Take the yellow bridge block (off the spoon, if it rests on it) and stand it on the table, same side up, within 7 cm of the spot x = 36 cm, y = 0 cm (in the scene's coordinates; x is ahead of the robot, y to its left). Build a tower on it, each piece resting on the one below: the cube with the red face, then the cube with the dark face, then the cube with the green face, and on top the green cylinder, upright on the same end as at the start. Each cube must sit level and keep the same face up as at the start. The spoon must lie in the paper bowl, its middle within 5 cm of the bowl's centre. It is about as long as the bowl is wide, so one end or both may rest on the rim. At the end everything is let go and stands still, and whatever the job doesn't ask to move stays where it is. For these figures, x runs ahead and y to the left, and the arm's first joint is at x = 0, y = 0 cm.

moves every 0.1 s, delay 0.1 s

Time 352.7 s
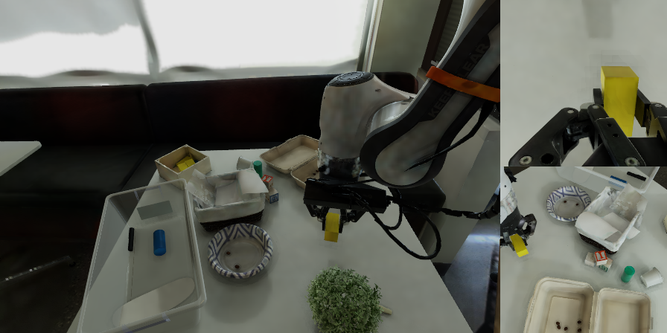C535 R545626360503600499405503532030e605472322

R527512507500505503490
R522511506501504503490
R517510505501503503490
R510507504501502503490
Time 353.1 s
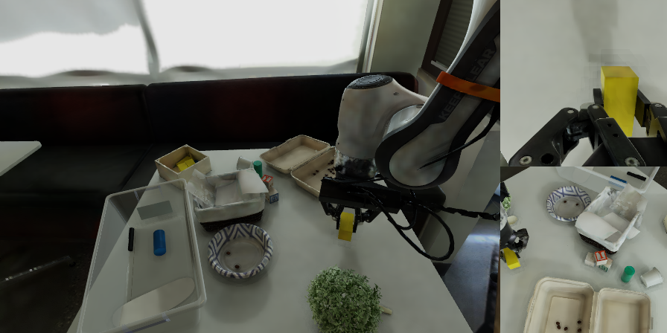C535 R551629361502600499407503536030e606472323

R505509503
R502510502
R501513502
R500515502
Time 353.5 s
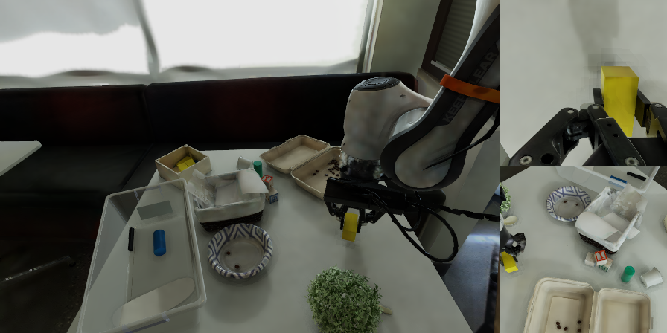C535 R553630362502600500407502537030e606472324

R499517502
R499517502
R498515502
R497512502
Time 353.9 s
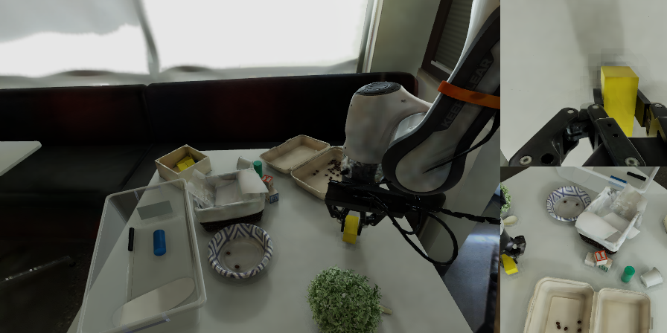C535 R554633362502600499407502537030e605473325

R497509502
R496507502
R496507503
R497507502
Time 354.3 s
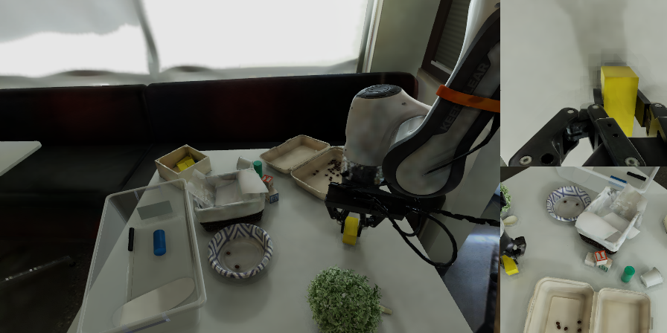C535 R553634362500600500407501537030e604474326

R498505501
R499503501
hold
hold
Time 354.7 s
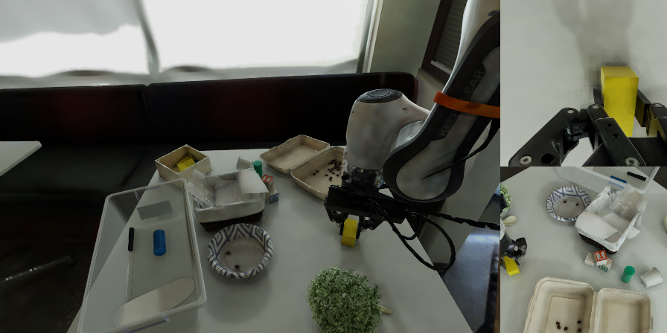C535 R553635362500600500407500537030e603475327

hold
hold
hold
hold
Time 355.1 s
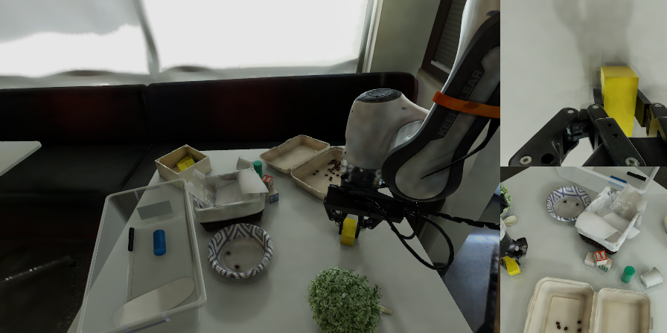C535 R553635362500600500407500537030e603475327

hold
R500500499500500500527
R500500499500500500527
R500500499500500500527
R501500499500500500519
